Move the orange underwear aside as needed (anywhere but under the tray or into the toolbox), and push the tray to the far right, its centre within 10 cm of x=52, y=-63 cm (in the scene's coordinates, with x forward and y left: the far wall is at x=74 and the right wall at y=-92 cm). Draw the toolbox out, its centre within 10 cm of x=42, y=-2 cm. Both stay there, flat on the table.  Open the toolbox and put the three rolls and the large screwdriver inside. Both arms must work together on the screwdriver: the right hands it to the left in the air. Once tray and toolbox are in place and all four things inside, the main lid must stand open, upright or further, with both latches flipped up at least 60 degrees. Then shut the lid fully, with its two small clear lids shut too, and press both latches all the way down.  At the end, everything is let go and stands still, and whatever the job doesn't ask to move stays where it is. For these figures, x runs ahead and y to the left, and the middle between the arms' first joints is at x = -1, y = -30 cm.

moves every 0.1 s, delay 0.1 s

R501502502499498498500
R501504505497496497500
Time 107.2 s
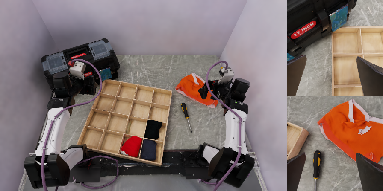C559 R586689375474546585596514523089 L431685379523541588597496476089

R503508510494491493500
R504508516493486490500
R505502521494482486500
R504501521494480485500
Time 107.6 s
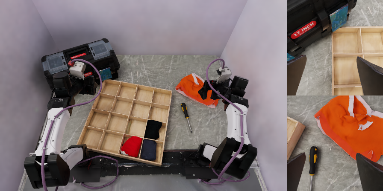C559 R587695378471555578596512527089 L431685379523541588597496476089

R501503519494478485500
R499505518493476485500
R499507517492476485500
R499508517491476484500
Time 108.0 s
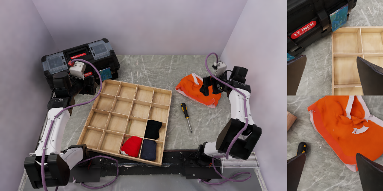C559 R590698384465565567590504543089 L431685379523541588597496476089

R500509516491477484500
R500510515490477484500
R502510515490478484500
R502510514489478484500
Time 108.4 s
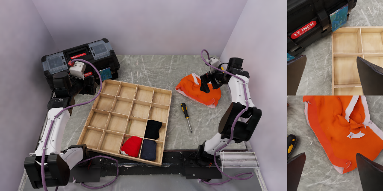C559 R591702391463576553580498560089 L431685379523541588597496476089

R502510513489478484500
R502511512488477485500
R502511512488478485500
R502510509488479486500
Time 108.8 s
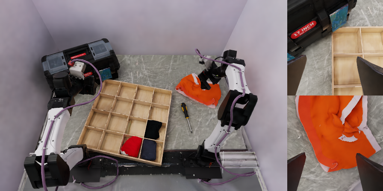C559 R593707398466586537567494574089 L431685379523541588597496476089

R501507504490483489500
R500504501491485491500
R500502500493487492500
R499501502494488493500
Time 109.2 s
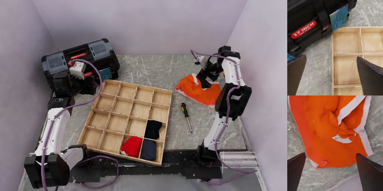C559 R594711401470592525555495584089 L431685379523541588597496476089

R497502502494489494500
R497501501494490495500
R497501502494491495500
R497501502494491495500
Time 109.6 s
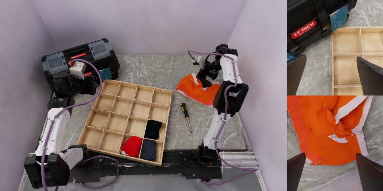C559 R595712403474595518547496588089 L431685379523541588597496476089

R496500500495492496500
R495499498496494497500
R495497495497495499500
R495495496498497499500
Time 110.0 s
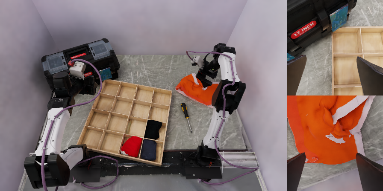C559 R596714404477596514543497590089 L431685379523541588597496476089

R494495498499497500500
R494495499
R495496499
R496498499
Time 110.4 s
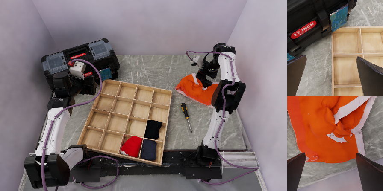C559 R595712404477596514542497591089 L431685379523541588597496476089

R498501499
hold
hold
hold
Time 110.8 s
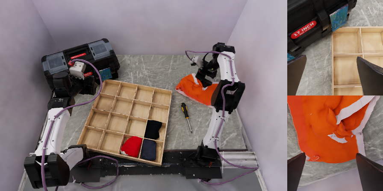C559 R595712403477597512541498591089 L431685379523541588597496476089

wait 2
R500512501499500500500
R500526500498500500500
R500541500
R499553498496500501500
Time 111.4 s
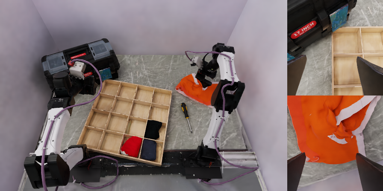C559 R595715403477597511541499591089 L431685379523541588597496476089

R500542501
R501538505
R501537505
R500535503
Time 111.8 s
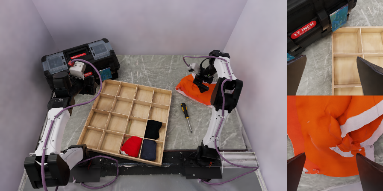C559 R594727403476597507541503591089 L431685379523541588597496476089

R500532501
R500523500
R499520496
R498516495498500501460
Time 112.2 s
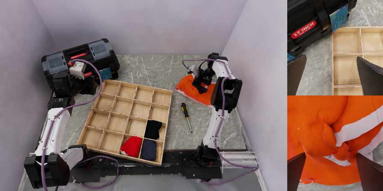C559 R595733404477597511540500591089 L431685379523541588597496476089

R498511495498500501460
R498510494498500501460
R497514491496500501460
R497517489495500501460
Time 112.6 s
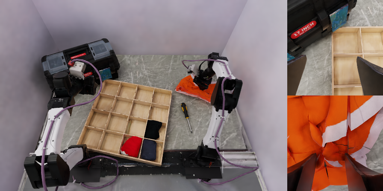C559 R595732406478596514540496591047 L431685379523541588597496476089

R497517488494500501460
R497517488494500502460
R497516488494500502460
R497507489495500501490
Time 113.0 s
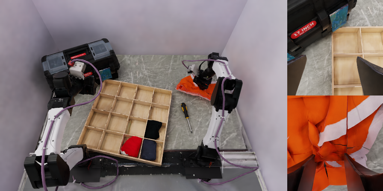C559 R595732406478596514540496591047 L431685379523541588597496476089

R497497489496500501490
R497474489498500501490
R497452489500500501490
R497430490502501500490
R498411496507501500490
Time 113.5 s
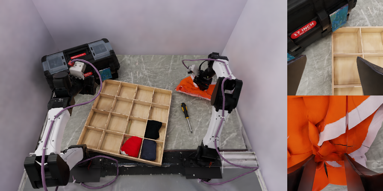C559 R595730404477597510540500592047 L431685379523541588597496476089

R499422500510501499490
R499430498509500499490
R498442494507500500490
R499454497506501500490
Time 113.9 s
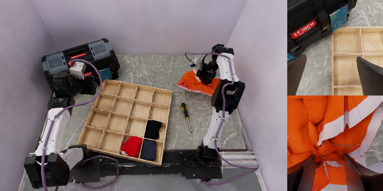C559 R595714404478597514540496592047 L431685379523541588597496476089

R499465498506501500490
R499475497505501500490
R499477498505501500490
R499476500506501500490
